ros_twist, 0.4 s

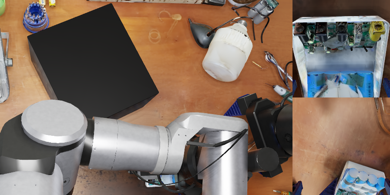R 253 -168 121, 10 13 -99, -93 -33 -14, 91. L 201 -71 24, 0 0 -100, 100 1 0, 100. Camera 170 193 850, 21 -23 -95, -4 -97 23

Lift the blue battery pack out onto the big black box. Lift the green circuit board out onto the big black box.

right_twist: {linear: {x: -0.077, y: 0.067, z: -0.053}, angular: {x: 0.11, y: 0.24, z: -0.46}}
right_gripper: {position: 0.090}
left_twist: {linear: {x: -0.002, y: 0.061, z: 0.066}, angular: {x: -0.09, y: -0.01, z: 0.01}}
left_gripper: {position: 0.099}
